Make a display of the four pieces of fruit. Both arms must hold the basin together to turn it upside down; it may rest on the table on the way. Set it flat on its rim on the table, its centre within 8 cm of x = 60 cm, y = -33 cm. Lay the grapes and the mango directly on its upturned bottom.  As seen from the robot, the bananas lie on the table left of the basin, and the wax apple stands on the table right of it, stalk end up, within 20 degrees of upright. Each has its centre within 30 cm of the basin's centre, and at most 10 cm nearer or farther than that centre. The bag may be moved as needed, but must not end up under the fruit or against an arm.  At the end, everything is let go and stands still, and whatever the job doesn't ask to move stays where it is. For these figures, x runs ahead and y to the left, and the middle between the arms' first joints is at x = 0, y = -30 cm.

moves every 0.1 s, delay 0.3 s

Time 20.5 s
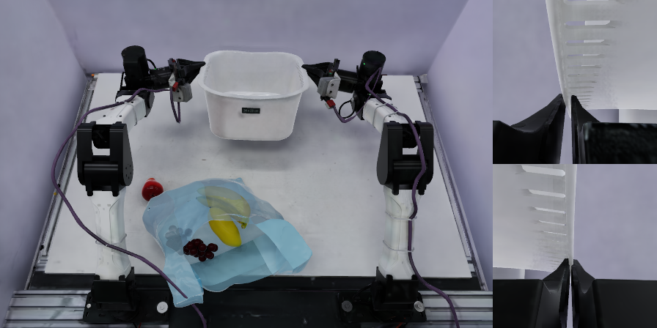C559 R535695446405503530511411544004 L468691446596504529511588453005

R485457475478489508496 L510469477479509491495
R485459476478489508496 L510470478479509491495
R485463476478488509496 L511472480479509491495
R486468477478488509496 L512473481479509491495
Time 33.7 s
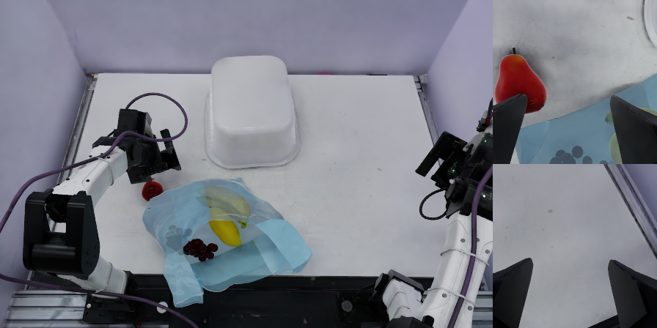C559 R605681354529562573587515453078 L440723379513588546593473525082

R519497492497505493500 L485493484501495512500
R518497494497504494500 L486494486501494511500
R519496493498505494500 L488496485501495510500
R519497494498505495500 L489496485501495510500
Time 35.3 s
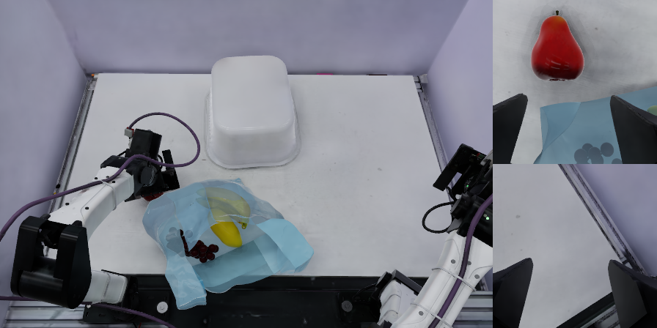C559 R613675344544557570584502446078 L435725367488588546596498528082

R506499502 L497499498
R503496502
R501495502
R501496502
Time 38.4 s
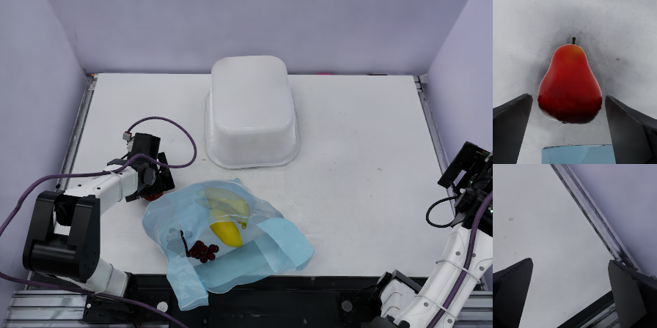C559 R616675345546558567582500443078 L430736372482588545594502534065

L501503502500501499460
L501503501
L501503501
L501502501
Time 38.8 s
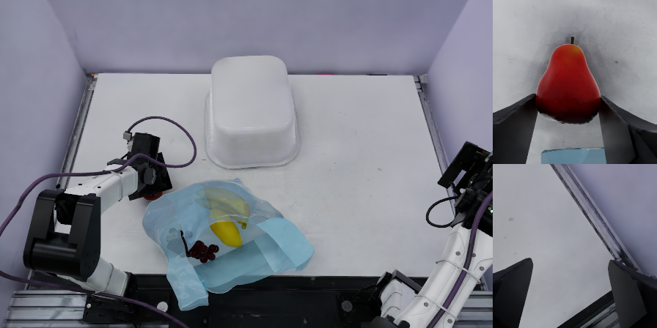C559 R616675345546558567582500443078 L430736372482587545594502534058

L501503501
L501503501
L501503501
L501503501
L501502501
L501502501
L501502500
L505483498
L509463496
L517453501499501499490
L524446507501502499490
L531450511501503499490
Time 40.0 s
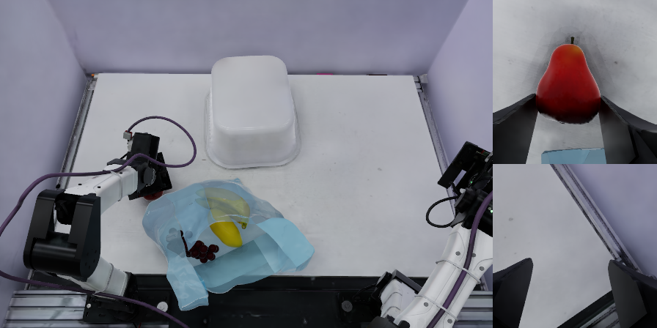C559 R616675345546558567582500443078 L430736372483588545594502533058

L532458507499502500490
L533465505497502501490
L533471504496501501490
L533474503496501502490
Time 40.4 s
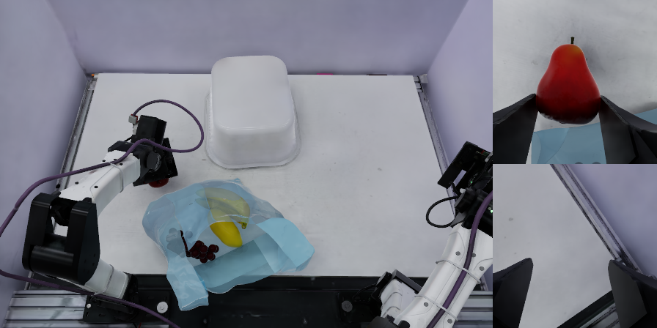C559 R616675345546558567582500443078 L437723377487587548596499529058

L533474503497500503490
L534474503498500503490
L535475502499500503490
L536478500499500503490
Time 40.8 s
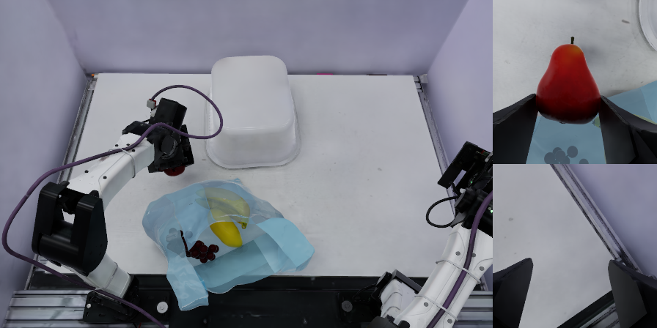C559 R616675345546558567582500443078 L449715381491588547597498523058

L536480498499500504490
L537482497499500504490
L537483496499501504490
L537485494500500504490
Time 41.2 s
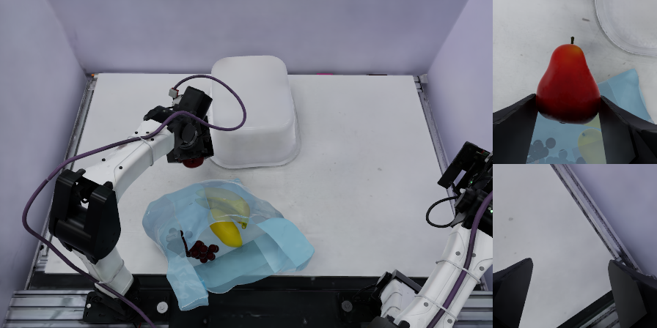C559 R616676345546558567582500443078 L463710384493588546598498518058

L537487493500500503490
L538489490501500503490
L537491489501501504490
L537493488501501504490
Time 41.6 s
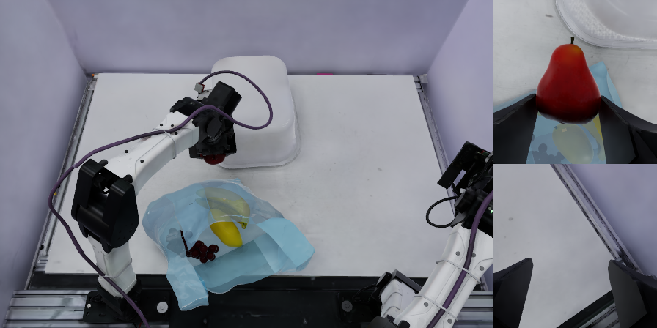C559 R616676345546558567582500443078 L477708385495589546599499513058

L537495487501501504490
L536497486502500503490
L535499484502500503490
L534500482502500503490
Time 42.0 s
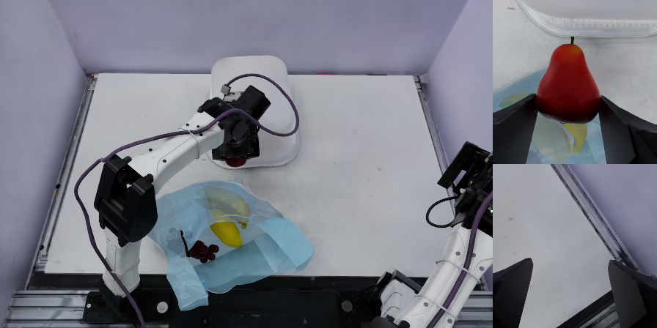C559 R616676345546558567582500443078 L492708383498589545600499507058

L534500482503500503490
L533502481503500503490
L532504481504500503490
L531505480504500503490
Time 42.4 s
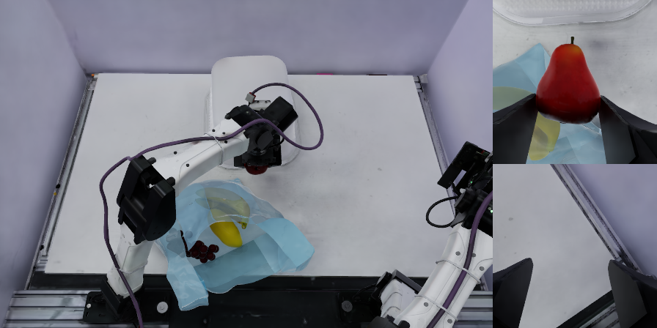C559 R616676345546558567582500443078 L505712378500589545600499502058

L530506479504500503490
L530507479504500502490
L529507478504500502490
L528509478505500502490
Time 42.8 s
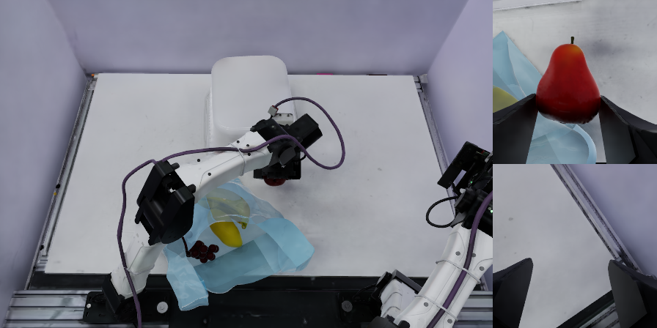C559 R616676345546558567582500443078 L517717372501589545600500498058

L528510478505500501490
L526511478506500501490
L525510481506500500490
L520503488506499499490
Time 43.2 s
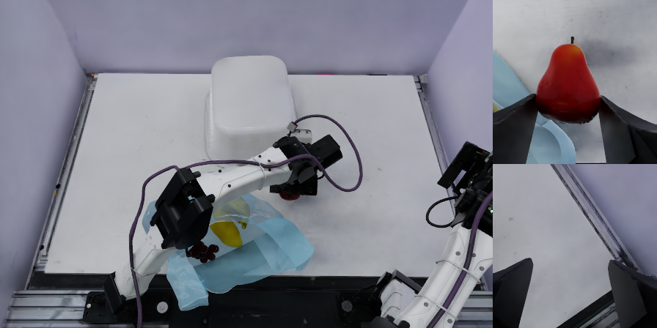C559 R616676345546558567582500443078 L527723364501590544600502494058

L514503497506498499490
L509503503506497498490
L507503506506497499490
L505505505506498499490
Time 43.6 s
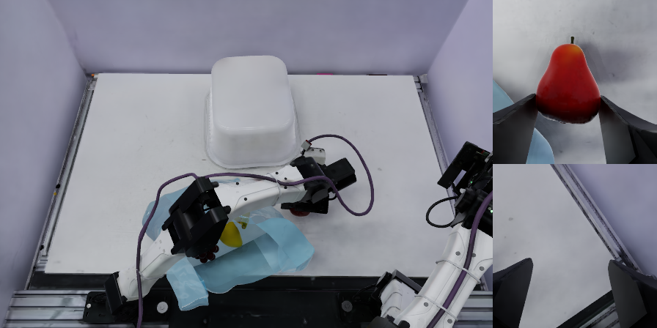C559 R616676345546558567582500443078 L533731357502590544599503490058

L501505504505498501490
L498505503505498502490
L497503503505498502490
L496504502504498502490
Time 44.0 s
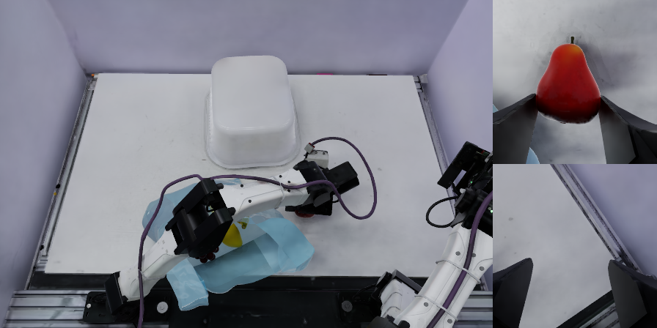C559 R616676345546558567582500443078 L536734358504589546600500490058

L496505502504498503490
L496505502504498503490
L496505501504498503490
L495505500503498503490
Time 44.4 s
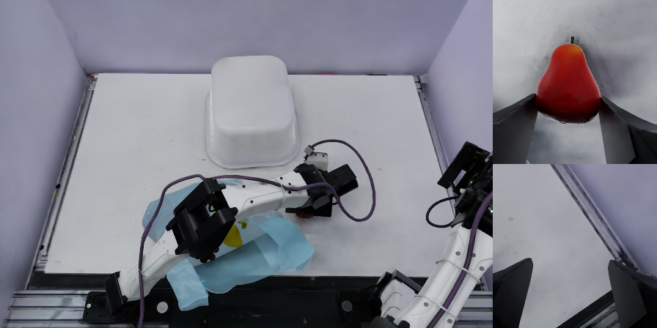C559 R616676345546558567582500443078 L537736358505589546600500490058

L495505499503498503490
L495505499503498503490
L494504499503498503490
L495504499502498503490
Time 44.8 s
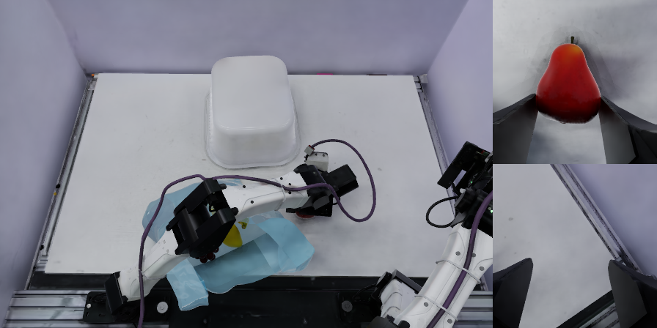C559 R616676345546558567582500443078 L537736358505588547600499490058

L495504499502498503490
L495504499502498503490
L495504499502498503490
L494504499502498503520
L495503499502498503520
L495503499502498503519
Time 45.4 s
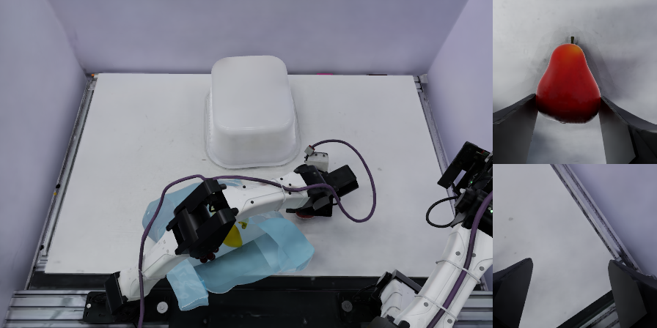C559 R616676345546558567582500443078 L537736358505588548600499490058

L496499499502498503500
L496480494502498502500
L496462488
L496442482
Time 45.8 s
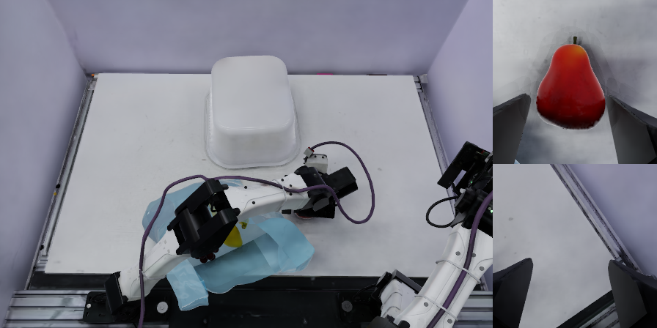C559 R616676345546558567582500443078 L537739358504588548600501491076

L499423480
L498432485
L493425484
L488421483
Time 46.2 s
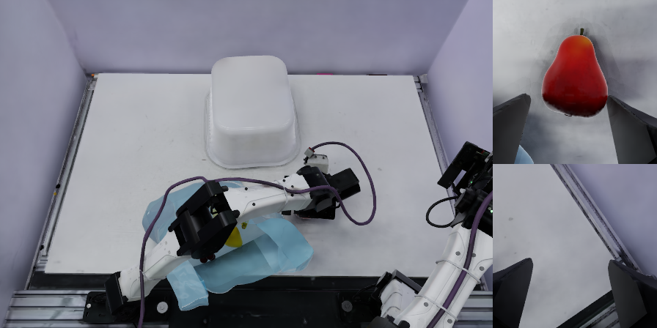C559 R616676345546558567582500443078 L536734356501588547600503492076

L489431486
L476450489504501500500
L454483490503502506500
L443488494505503506500
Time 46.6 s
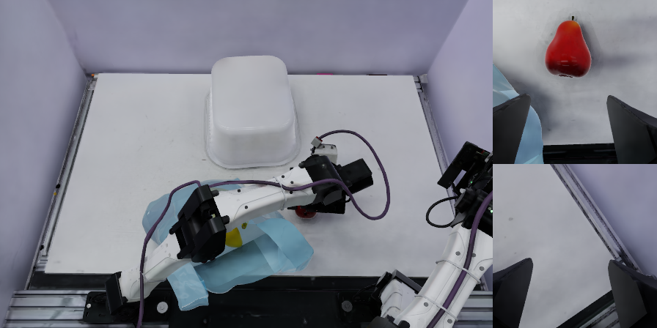C559 R616676345546558567582500443078 L539714353505587549600499492076

L456464503510505495500
L467449512515506487500
L466451514515506488500
L464459514514505490500
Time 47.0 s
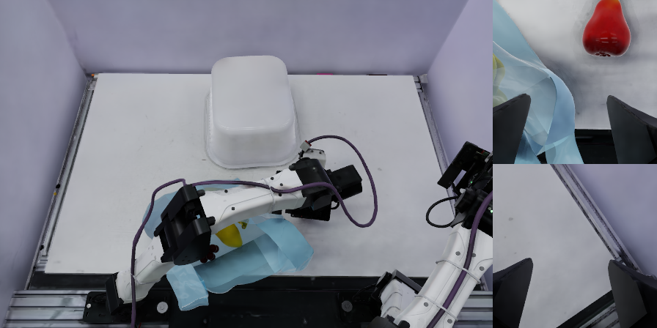C559 R616676345546558567582500443078 L525715348495588548599510491076

L464466513513506493500
L462470512513506494500
L461468511513506494500
L461467511513506494500
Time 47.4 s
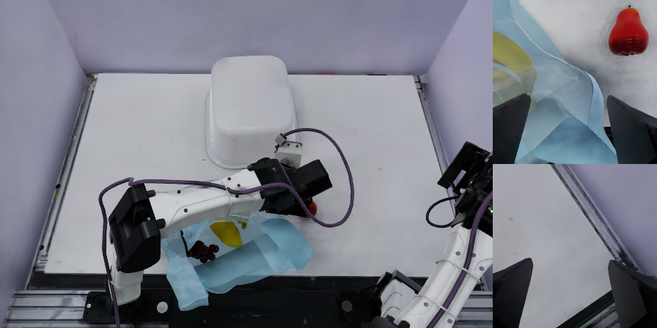C559 R616676345546558567582500443078 L513707349504583556599503487076

L461466511513506494500
L461468510513506494500
L460471509513506495500
L460472508513506495496
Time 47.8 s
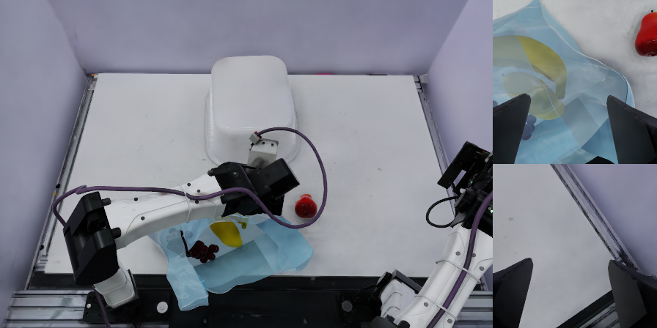C559 R616676345546558567582500443078 L500703350509578561599502483076

L460472509513507496500
L461472508512507496500
L462473507511508496500
L463475504510509496500
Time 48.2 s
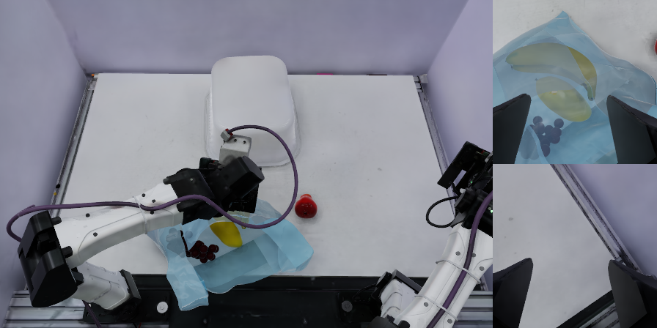C559 R616676345546558567582500443078 L487698352514572568598500480074

L464478503510510496500
L465479502510510496500
L466479502510511496500
L468478501510512496500
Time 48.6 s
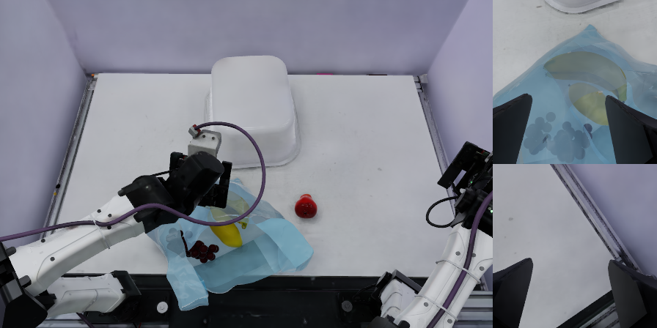C559 R616676345546558567582500443078 L472693354516565574598500479073

L469478501511513496500
L470479500511513497500
L471479500511514497500
L473479500511515497500
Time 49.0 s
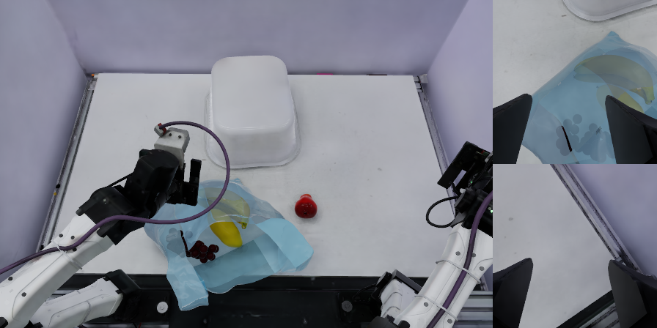C559 R616676345546558567582500443078 L457690356519559578597499477073

L474479501512516497500
L490482499510517498500
L495482498510518498500
L499481498510519499500
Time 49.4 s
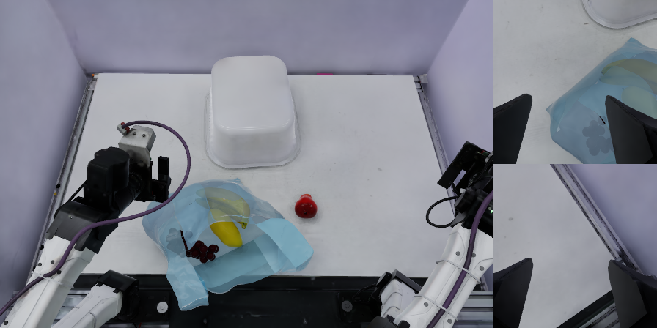C559 R616676345546558567582500443078 L442686357520554582597498477073

L492481499511515498500
L498482498510514499500
L504482498509515499500
L505483498509514500500
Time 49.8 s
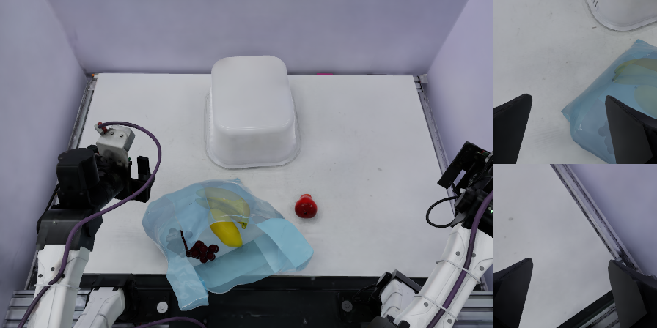C559 R616676345546558567582500443078 L434685358525550583596497473073

L501483498508512500500
L500482498509510500500
L503483498508511500500
L503482498508510500500
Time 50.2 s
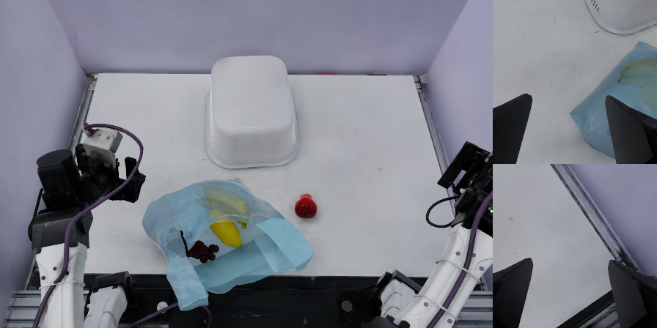C559 R616676345546558567582500443078 L430683358529546584595497469073

L503482498508510500500
L503481498508509500500
L506481497507509500500
L509481497507509500500
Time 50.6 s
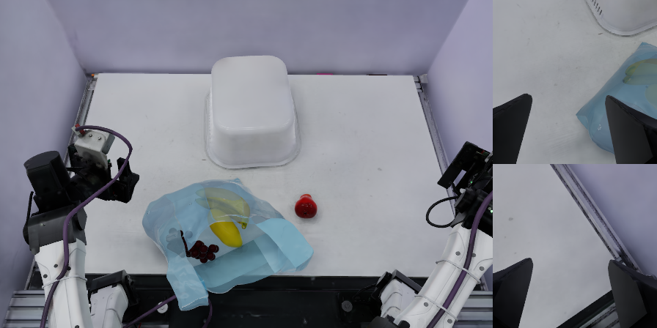C559 R616676345546558567582500443078 L427683358531544584594497467073

L510481497506508500500
L509482498506507500500
L508483498506506500500
L508482498506506501500
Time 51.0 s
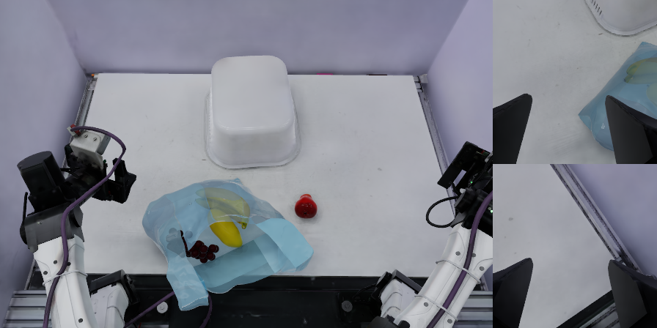C559 R616676345546558567582500443078 L426683358533543584594497465073

L507484498506505501500
L506488498505504501500
L505495498503503500500
L502499499
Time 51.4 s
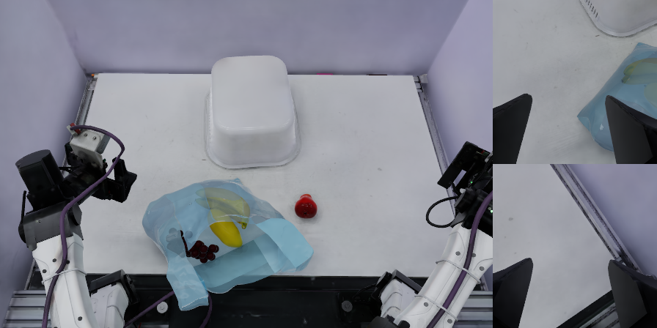C559 R616676345546558567582500443078 L427681358536541584593497462073

hold
L499502501
L499502501
L499502501
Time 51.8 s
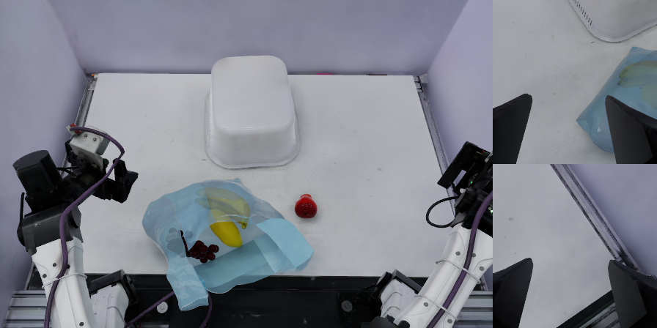C559 R616676345546558567582500443078 L428678358539538584591499459073

L499502501
L499502501
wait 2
R485503497502492500500
R471506493505485501500
R458509490506478501500
R450512489507474502500
R447514492506470502505
R446518493504469504505
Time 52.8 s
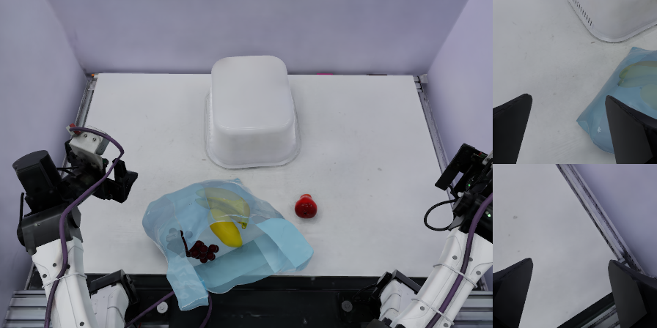C559 R613676343543556571585502447078 L428678357539538584591499459073

R445519493504468504505
R443517492505467504500
R441516491506467504500
R440516490506467504500
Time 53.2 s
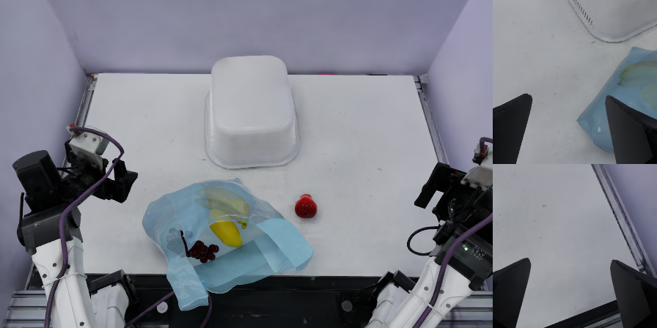C559 R600677339527549583594505467083 L428678358538538584591499459073

R439516490506467504500
R438515490507467504500
R439515489507468504500
R440515488507470505500
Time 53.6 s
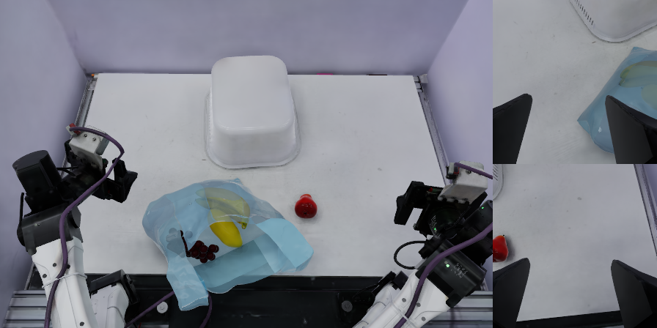C559 R586680336505544590599507491084 L428678358538538584591499459073

R442513487507470505500
R459509491504480505500
R469507495504484505500
R484504502502496503500
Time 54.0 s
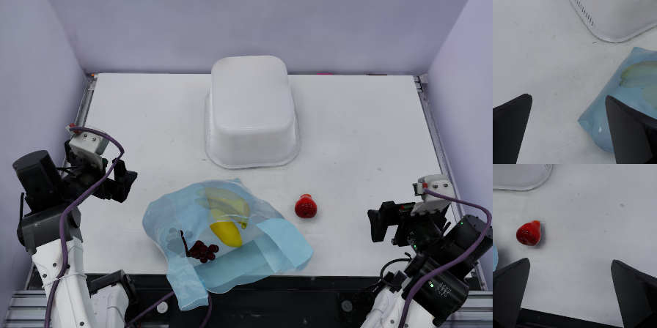C559 R569684333478537590598507520084 L428678358538538584591499459073

R483506504503496503500
R490501507504503502500
R487501510507506503500
R487500514508511504500
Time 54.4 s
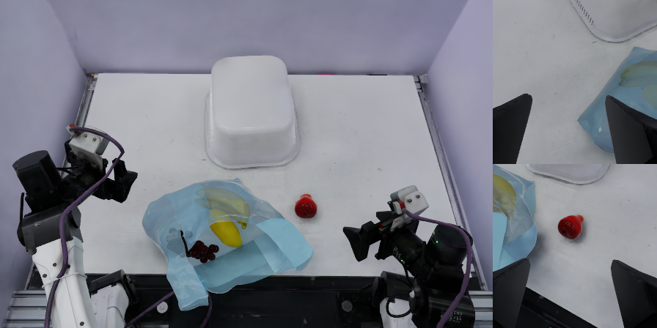C559 R556687328452534581587509548084 L428678358538538584591499459073

R478503513510507505500
R466505509511501505500
R462505508511499506500
R465501510510500507500
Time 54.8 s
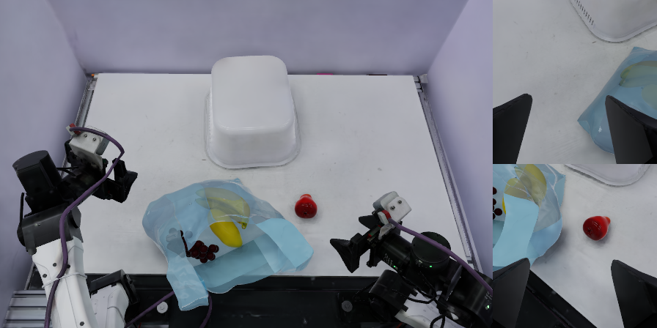C559 R548689324438533572577508563084 L428678358538538584591499459073

R460500504509493507500
R453500496509486506500
R448502491510481504500
R446503487509481504500
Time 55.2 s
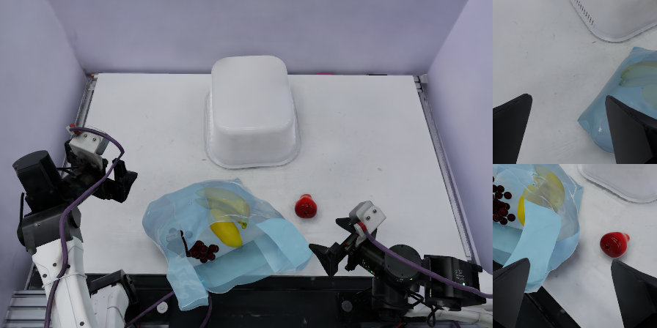C559 R537692324433525570573505568084 L428678358538538584591499459073

R446502486508483504500
R447501485506488505500
R447500484505491505500
R449501484504495506500
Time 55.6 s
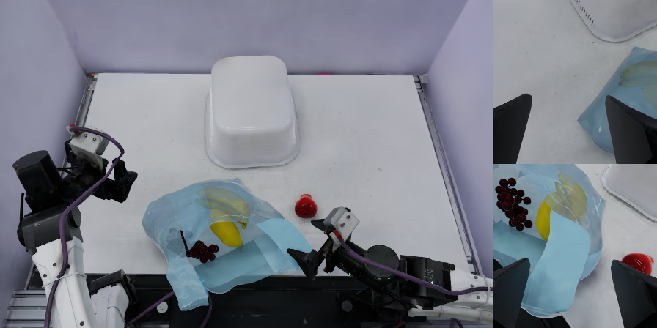C559 R524696323424521562564501577084 L428678358538538584591499459073

R452500488504499507500
R455500492503501508500
R457499494503502509500
R460498497502502510500
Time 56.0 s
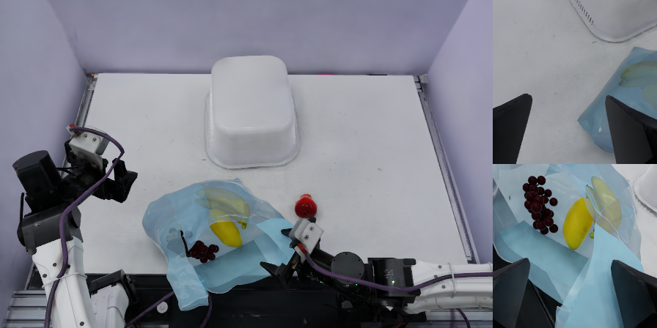C559 R508700317419523553554498584084 L428678358538538584591499459073

R460496498502501512500
R461498501501499512500
R462500504501498513500
R464507507501497511500
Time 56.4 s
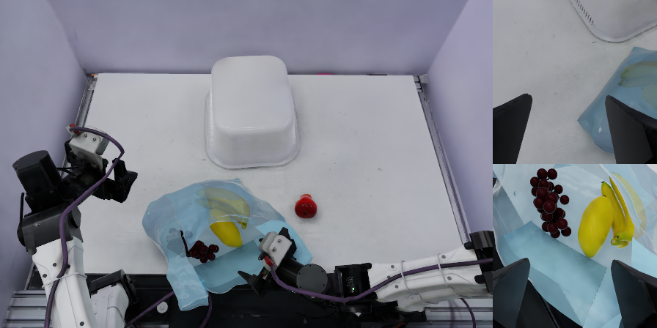C559 R497709316420525554555494584084 L428678358538538584591499459073

R466510509501495511500
R473499505502495511500
R474496504502494511500
R475493503502494511500
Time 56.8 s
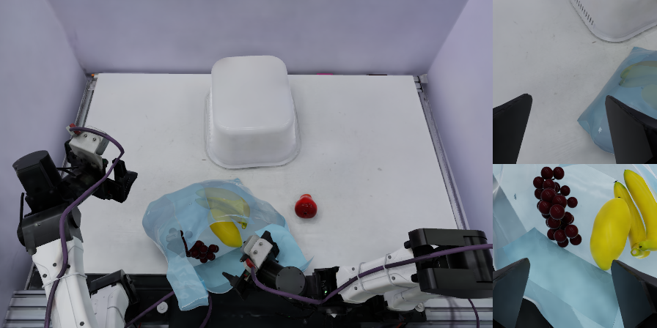C559 R488718317420525555555495583084 L428678358538538584591499459073

R475499504502495509500
R483500503502496506500
R485497501503496506500
R485493500503496507500
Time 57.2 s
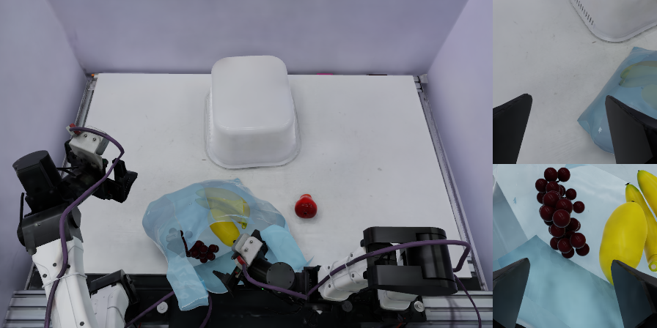C559 R482723320418522552553498585084 L428678358538538584591499459073

R485496502503496506500
R488499502502496504500
R490498502502497504500
R490496501503497504500
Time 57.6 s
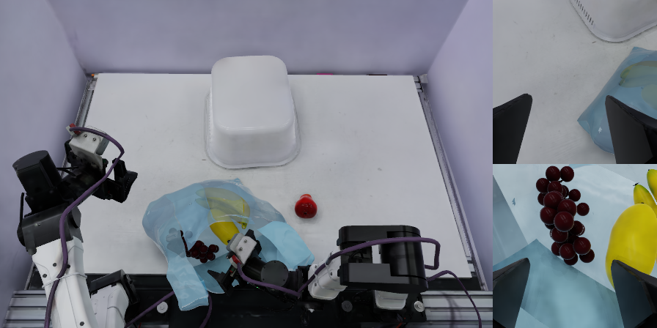C559 R479726321416520551552499586084 L428678358538538584591499459073

R490498501503497504500
R490499501503497503500
R492497501502497503500
R494494500502498503500
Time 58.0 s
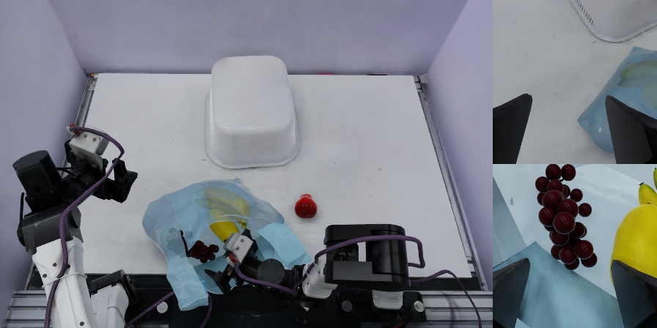C559 R477729322415520550551500586084 L428678358538538584591499459073

R495492499502498503500
R496492499502498503500
R496492499502498503500
R496493499502498503500
